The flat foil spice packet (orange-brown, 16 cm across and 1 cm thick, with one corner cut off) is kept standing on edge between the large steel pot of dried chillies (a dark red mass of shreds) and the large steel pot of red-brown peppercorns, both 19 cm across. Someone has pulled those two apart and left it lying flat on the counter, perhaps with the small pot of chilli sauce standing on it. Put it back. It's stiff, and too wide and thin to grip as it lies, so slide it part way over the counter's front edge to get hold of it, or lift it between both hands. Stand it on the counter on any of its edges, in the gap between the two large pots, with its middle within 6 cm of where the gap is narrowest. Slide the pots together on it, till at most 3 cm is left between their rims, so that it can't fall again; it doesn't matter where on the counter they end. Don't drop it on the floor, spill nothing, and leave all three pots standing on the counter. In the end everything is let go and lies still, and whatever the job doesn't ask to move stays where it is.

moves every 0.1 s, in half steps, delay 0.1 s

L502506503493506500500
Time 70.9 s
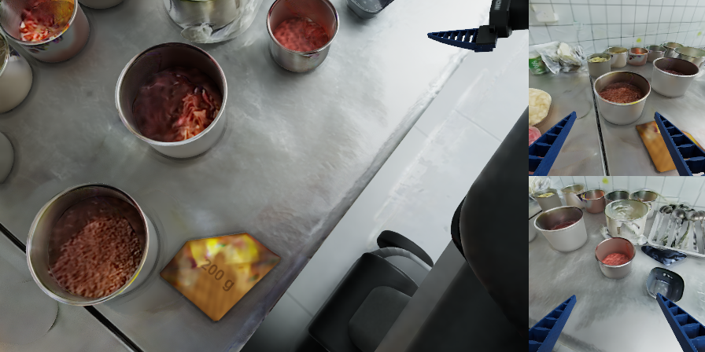C576 R571658364420555524531502595101e643631285 L458656226444523580582500557101e559626157

L503514508486510501500
L505524514474520502500
L510534520466530501500e422460426
L512538523458536501492e396450420
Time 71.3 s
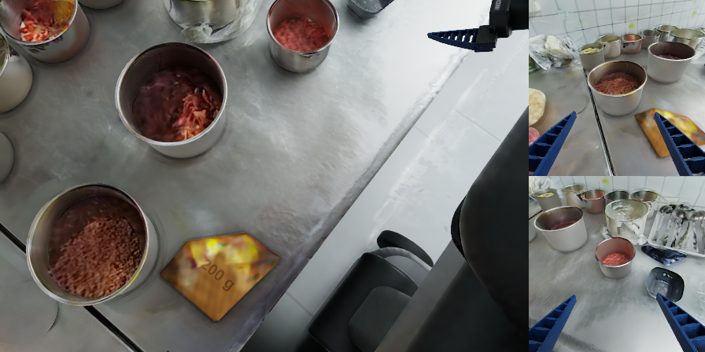C576 R571658364420555524531502595101e643631285 L459661227453535581588508548101e552623151

L515544524454540502492
L512544526454540505492
L512544526454540502500
L515542526454542502494
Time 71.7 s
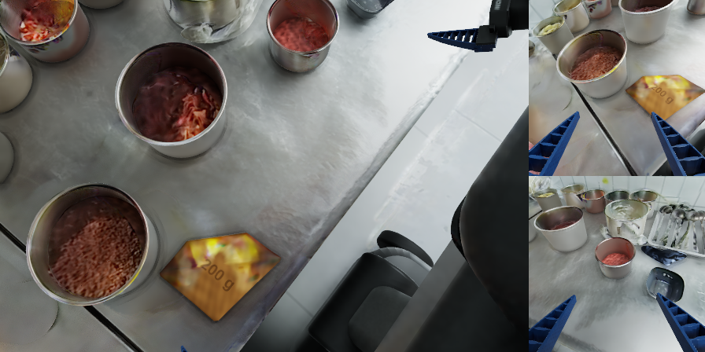C576 R571658364420555524531502595101e643631285 L461671231474562574597519518092e528615139

L512540526455542503495
L510540527455540503494
L509542526455540503500
L508542527455542503494
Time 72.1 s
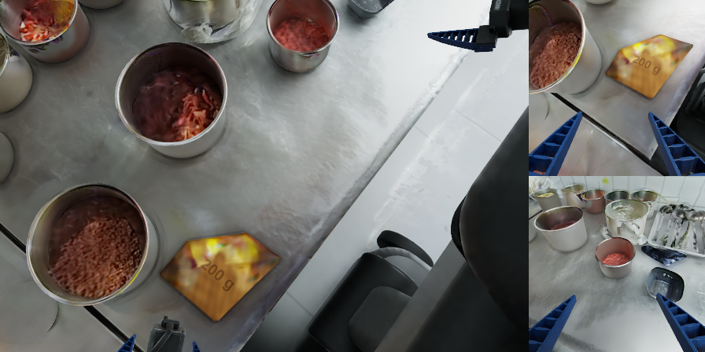C576 R571658364420555524531502595101e643631285 L464681236493584553597519483085e499613143

L506542525455540503495
L504542529455540503494
L505544531457538502500e407528626
L501550532467532502495e432520610
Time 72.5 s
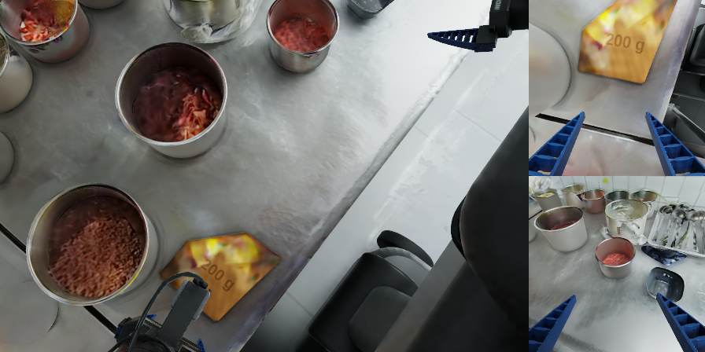C576 R571658364420555524531502595101e643631285 L467691239504598521587507451078e476618162

L494558525474524502500
L495550516486512501500
L494536512
L495520504e488486507
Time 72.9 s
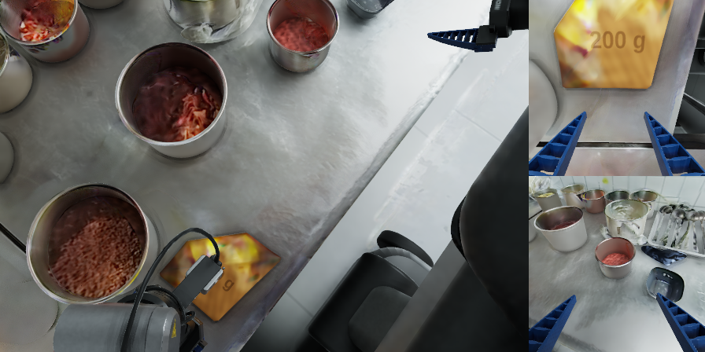C576 R571658364420555524531502595101e643631285 L466701243504600505579500439075e468623178

L498506501e487480502
L496498498
hold
hold
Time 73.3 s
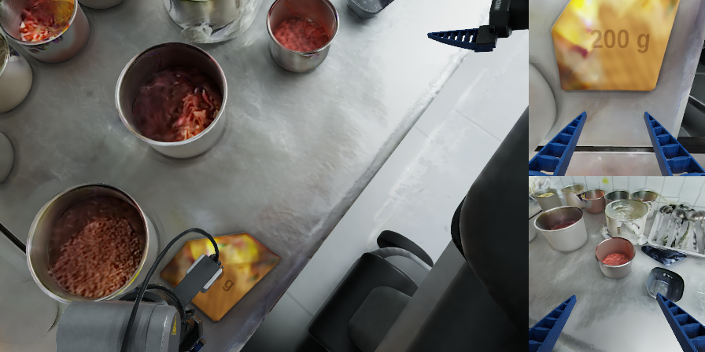C576 R571658364420555524531502595101e643631285 L465703244504600505579500439075e467622179

R500506490496502501500 L500510503
R501512482488502501500 L499520506
R501526464477504502495 L499528506
R500534453471506504495e516478478 L499530506e488488511
R501546437464508505491e519474471 L501528504e484482512
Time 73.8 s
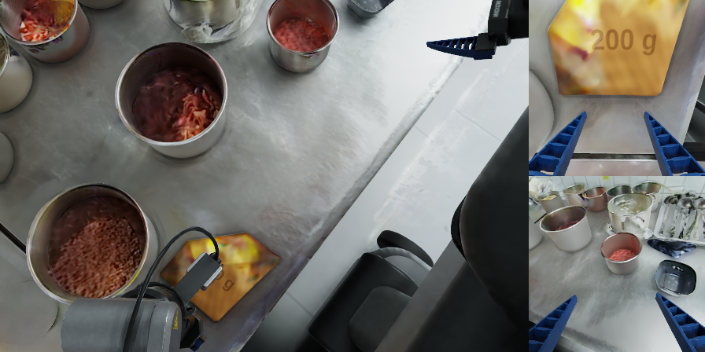C576 R571661359420556520533513594098e644631283 L465707245504600506579500439075e467623180

R505554426455508503493 L494522502
R503554423454510505490 L506512511
R501556422454510505493 L516504521
R502554419452510506490 L530500527e491498524
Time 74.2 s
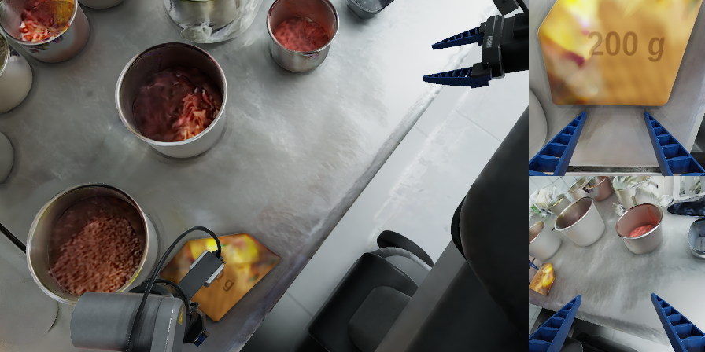C576 R571671345419558507538542582086e646627278 L466711246504600505579500439075e465622183

R503554420452510506493e510480480 L543500531e490496530
R501554422454510505490e512478486 L556498538
R505558419452510503493 L567498543
R501554422454510505491 L573498545
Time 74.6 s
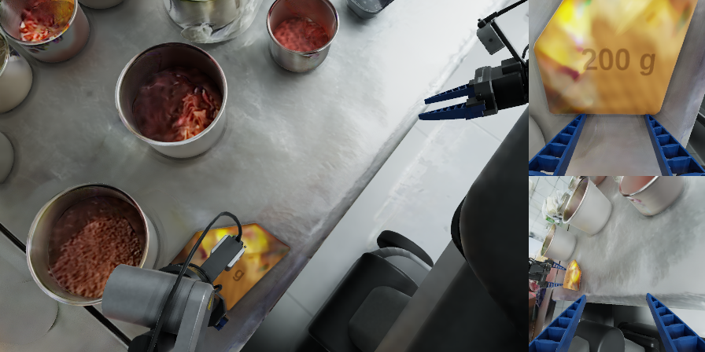C576 R571682328416555494541569560074e646625273 L475711253504600505580500440075e464624190

R501554422452510506494 L572498543e499510553
R500552423452510506490e500498500 L571500545e497504560
R497552422453510507493e502500506 L568498544
R501556434461508504492 L571498545
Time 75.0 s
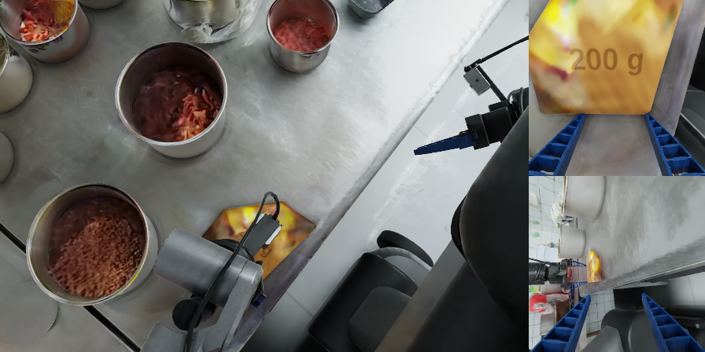C576 R571693312413546483540587530063e645627272 L490711262504600505580500440075e466627201

R498556447467506502495 L572500543
R488550474480504503500 L571500545e511502569
R485546494491502502500e487522530 L569500543e511494574
R488534504e494514529 L565498544
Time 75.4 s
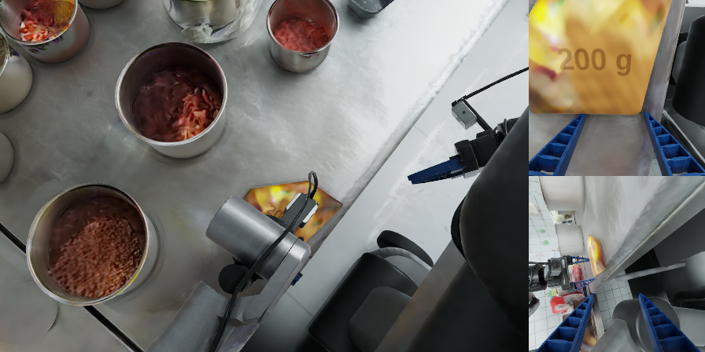C576 R570704304411541478540591511057e642631274 L505711271505600505580499440075e470631214

R495526504 L569500543
R495514504 L565500541
R497504502 L562498536e523488565
L542498526e509476556
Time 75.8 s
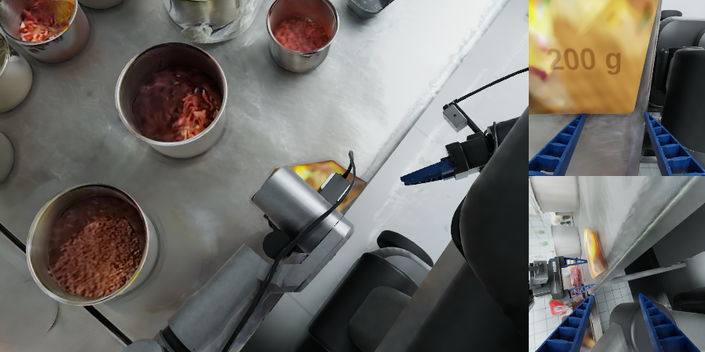C576 R569708304411541478539591510057e641633278 L519711279505600505580499439075e476633227

L524498519
Re508492511 L512500509
Re508492511 L505500504e499492508
R504502495 Le495492504
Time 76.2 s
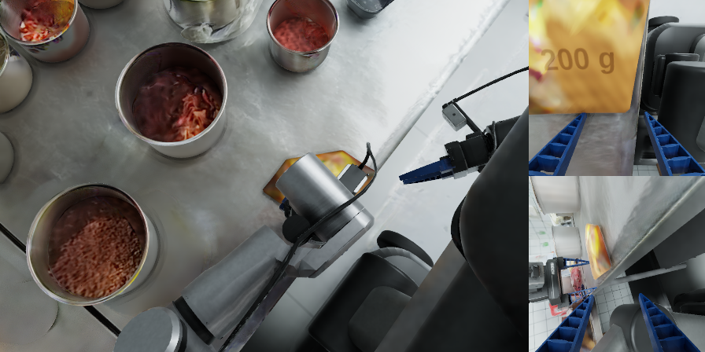C576 R569708305411540478539591510057e642632279 L524711282505600505579500439075e478630234

hold
hold
hold
hold
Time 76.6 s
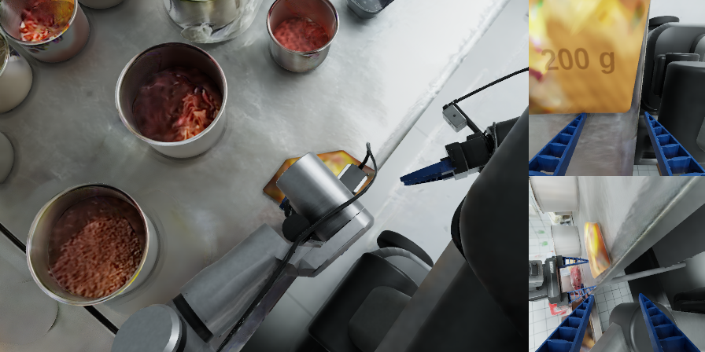C576 R569709304411541478539591510057e642632279 L524711282504600505579500439075e477629234

hold
hold
hold
L499484498
L498468497
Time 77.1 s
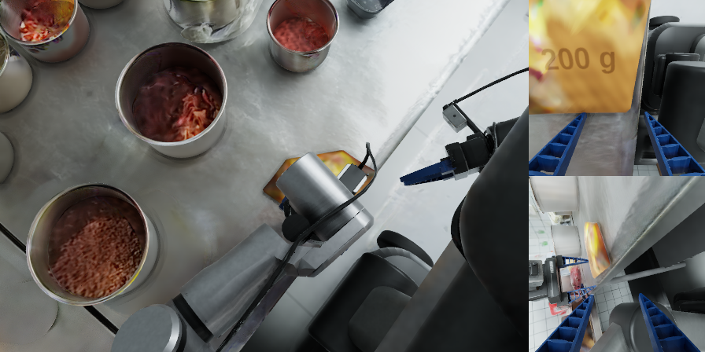C576 R569709304411541478540591510057e642632279 L524710282504600505579500439075e477629235

L494460509503502500495
L487462520506502501495e475446524
L473476545510504503485e478440531
L457490567512508506486
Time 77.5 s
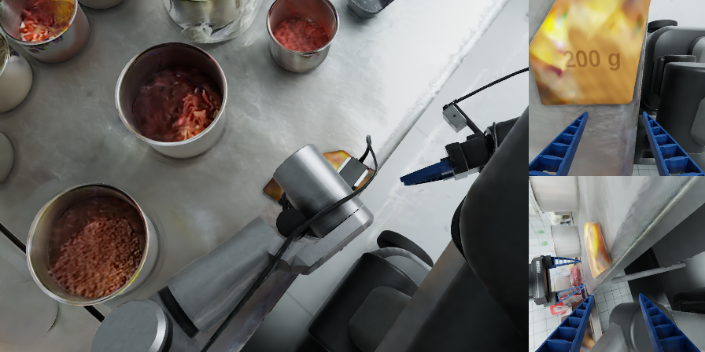C576 R569709304411541478540591510057e642632279 L522703285504600508579501438068e474623237

L454498582514506505475
L453498595516506505481
L452498596516506505475e509476528
L454498592515506504483e510478527
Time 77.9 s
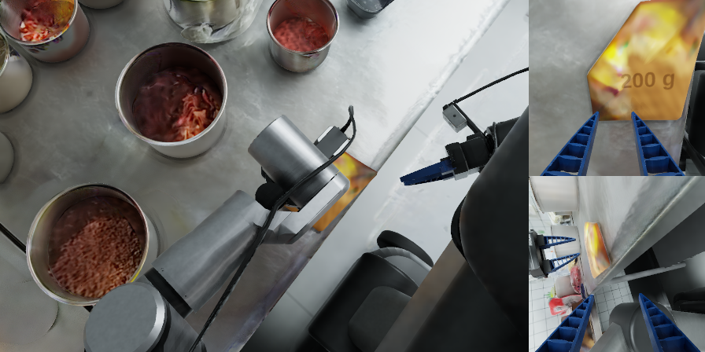C576 R569709304411541478540591510057e642632279 L512703302501598518575511434038e474618241

L463502570511504504484
L475508551508502504491
L488520531506502501494
L494528515
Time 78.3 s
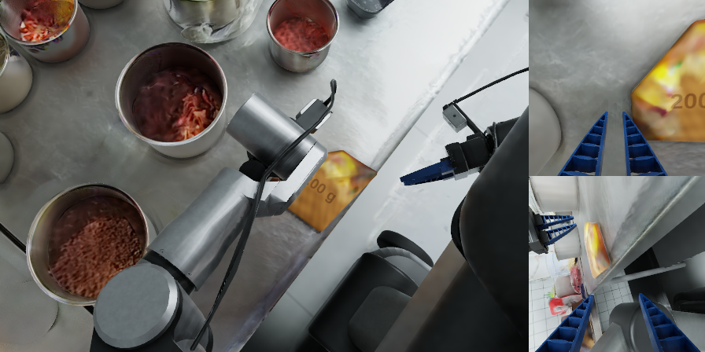C576 R569709304411541478540591510057e642632279 L505704316499597526572518433018e476616245

L501532502
L503530500
L512518493
L520506487
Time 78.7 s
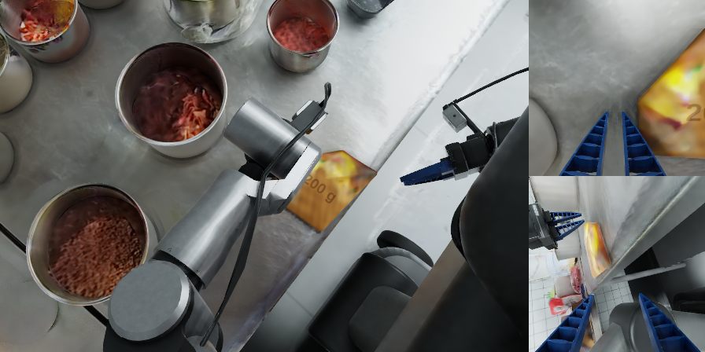C576 R569709304411541478540591510057e642632279 L504710317499596526572519434017e478619246

L534502482
L542502476
L547502473
L548502474
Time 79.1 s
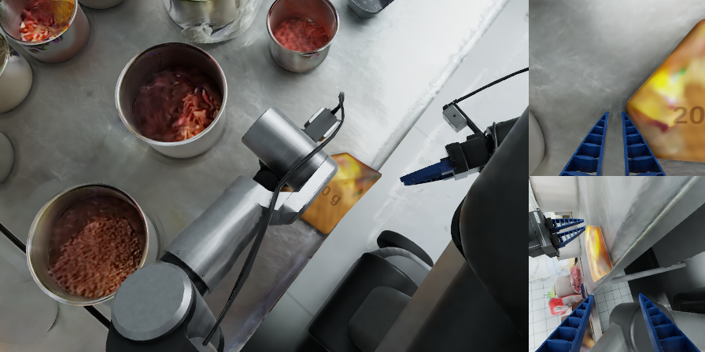C576 R569709304411541478540591510057e642632279 L510710314499596526573519434017e479620245

L536502481
L526502485
L514502492
L509502496
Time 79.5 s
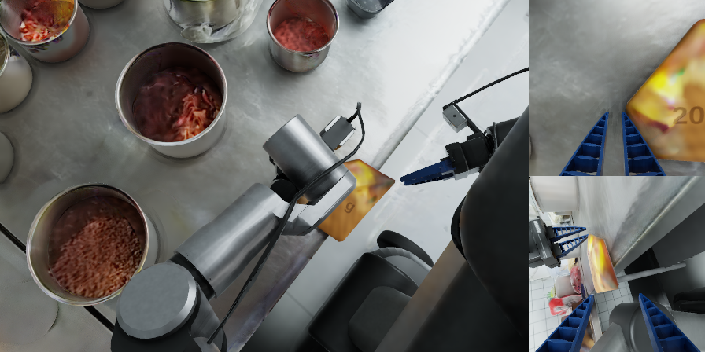C576 R569709304411541478540591510057e642632279 L516710310499596526572519434017e479621245

L505500496
L505500496
L503502498
hold
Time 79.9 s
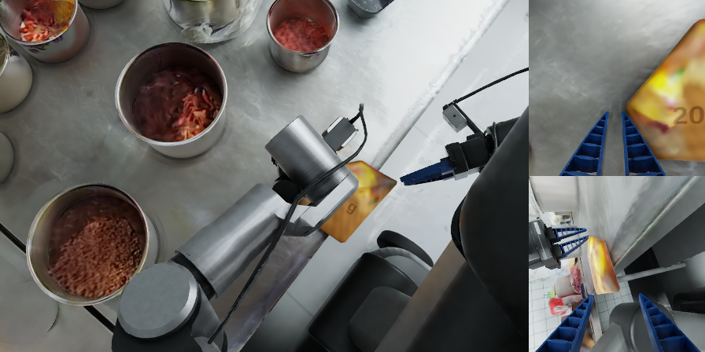C576 R569709304411541478540591510057e643631279 L517710310500596526572518433017e479621245

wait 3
Re516486521
Re528470544
R504502495e529466556
R502502496e525464561
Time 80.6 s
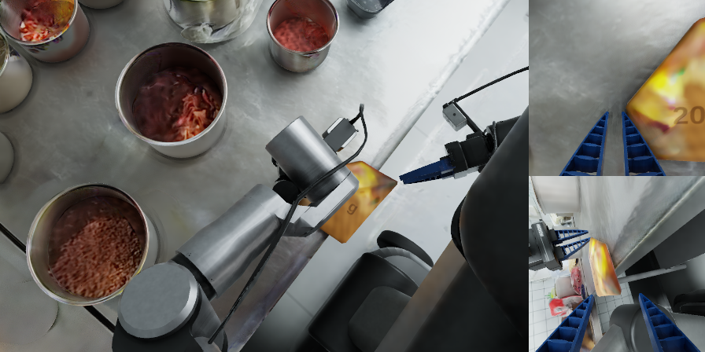C576 R568708305411540478539592510057e645628284 L517710310500597526572518433017e479621245

R506506495e523462570
R510510493e520460580
R512512496500500493500e512458586
R515514496500500493500e506462582
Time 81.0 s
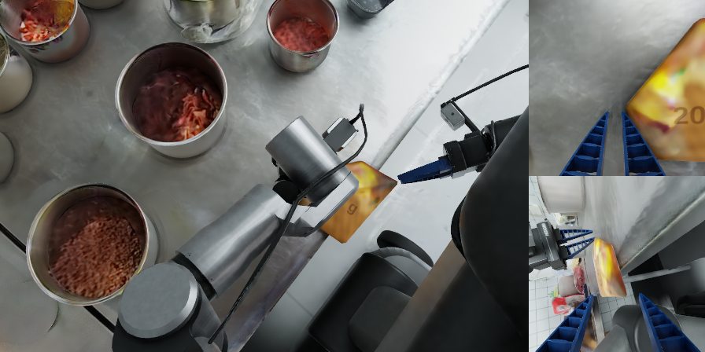C576 R567707305410538478537592510057e648624294 L517710310500597526572518433017e480621245

R514512499498502494500
R514512502500502493500
R511508504e501480539
R505502504e501486534
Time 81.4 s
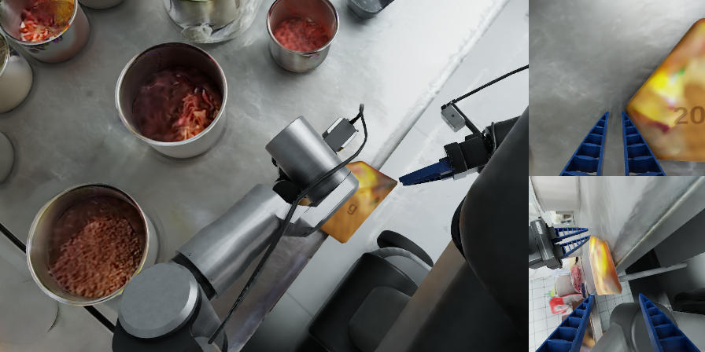C576 R568708304411540477539592511057e649621299 L517710310500597526572518433017e480621245

R504502502
R501502504
R501502504
hold
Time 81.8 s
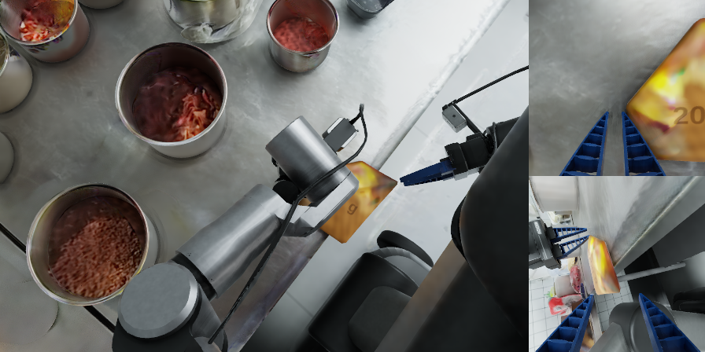C576 R569709304412541477540591510057e649619302 L517710310500597526572518433017e480621245

hold
hold
hold
R486502498499500506495 L498482501
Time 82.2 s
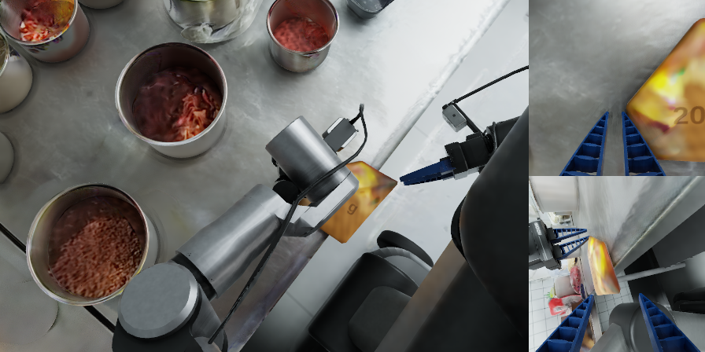C576 R569709304412541478540591510057e649620303 L517710310500597526572518433017e479621245

R471502494497500512495 L495462504
R450502490494500519490 L482438499503494500500
R441504491496500521492 L470426490507486500500
R447504492496500518492 L448422464515470496505
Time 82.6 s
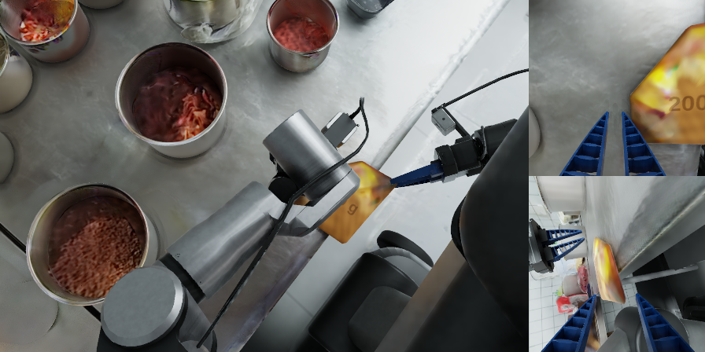C576 R562709303408532477531595508047e645626302 L515702309499596527575518436017e475617242

R460504493496500515495 L430420443518456494505
R479500496499500508460 L417422425520450493508e424464392
R492498499500502503460 L414418424524446492506e434456382
R497494500500500500474 L400428422522448493507
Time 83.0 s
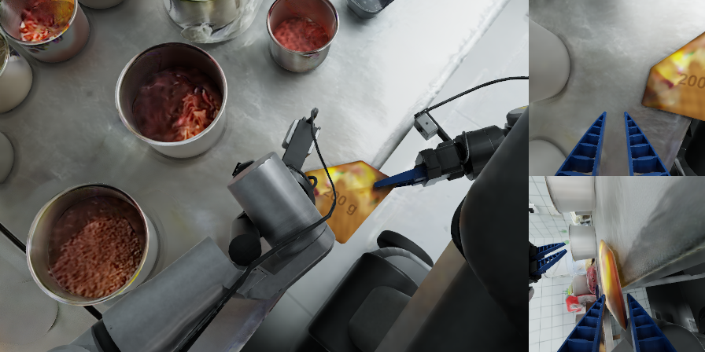C576 R556710302406524476523597506021e640633301 L501685297493592539593521468024e462611224

R499494498500500500485 L391438424521450494505
R502494499499500498486 L380456430520452493507
R503494500499500498486 L374470434518454494505
R500484503 L365488439516458495506
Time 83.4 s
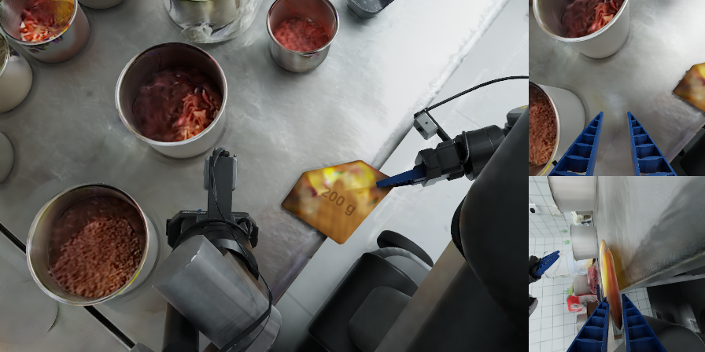C576 R555708302406524476523597506014e641631302 L477674282482586548598517507032e455602196

R496476505 L364498444514462495500e525480386
R493454508 L357504445512462496505e531490407
R490438510500502500489 L359506445514462495500
R490432510500502500491 L358508443514462495505
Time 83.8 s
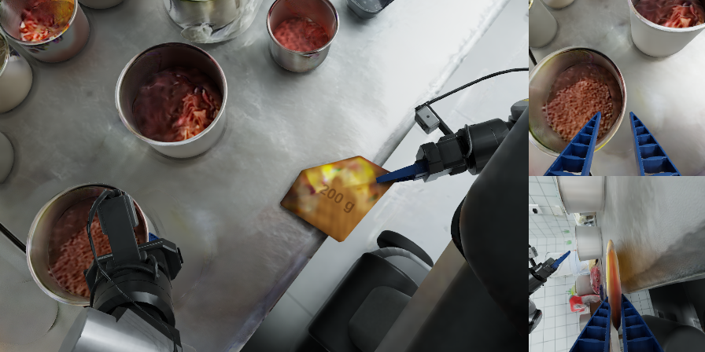C576 R554701303406524476523597506009e644626303 L449673271472581551593510535038e459597175

R490432510500500500493 L359506445512462496500
R492446506498498501493 L376506450509468496505
R495464504498500501493 L392502458510472497500e511512482
R497482500 L423500470509480498500e509518488
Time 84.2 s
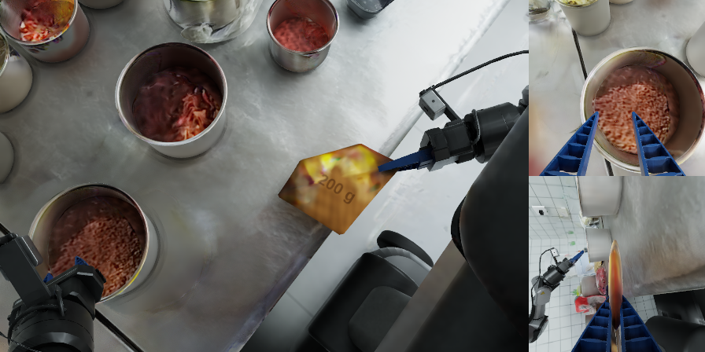C576 R552690305406525476524597506008e649618305 L422675261462578550582503557044e462593168

R499492498 L453504480505486496500
L477500492502494499500
R498496501 L491496502
R498496501 L498494504
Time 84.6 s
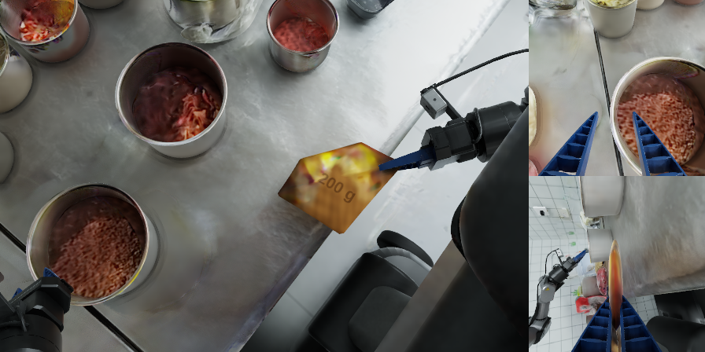C576 R552689305406525477524597506007e650617305 L413676257459577549577500564044e463595167

L497496502
L498496501
L498496501
L498496501
L498496501
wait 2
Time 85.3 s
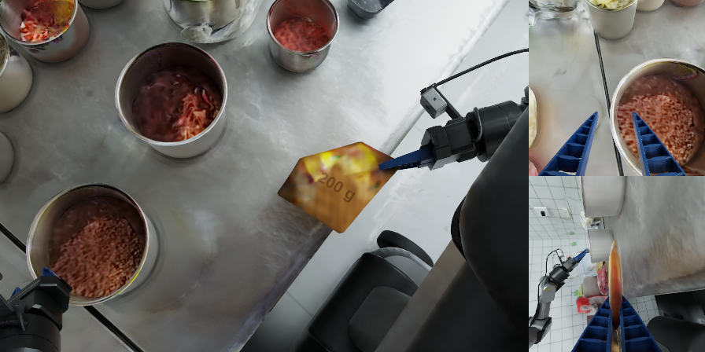C576 R552689305406524477523597506007e650617305 L413675258459577549577500564044e463595167

hold
R482496496506500501493
R467492492511500502493
R436484488520496503493
R411480484525494504493
R388466476532494506493
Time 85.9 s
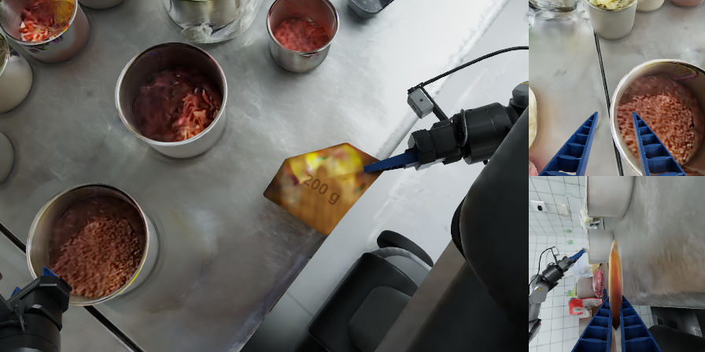C576 R542687304406527478523596517007e648619306 L413675258459577549577500564044e463595167

R376462475536494505493
R373452477540494507493
R374450482543496508493
R377450489542500509493
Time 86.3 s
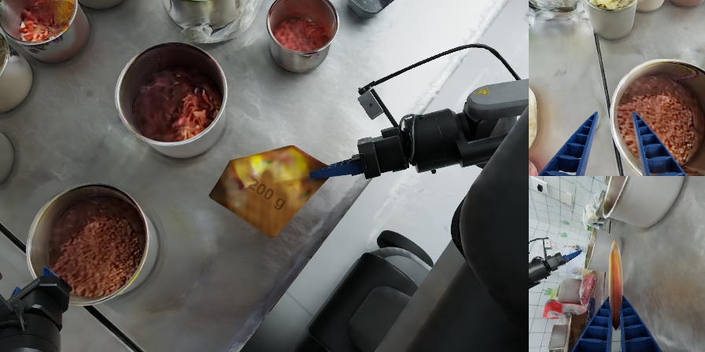C576 R518680300406530484521588543007e641626312 L413675258459577549577500564044e463595167

R381448494543504511493
R387452502542508506493
R392452503540510503493
R398450504540508497493
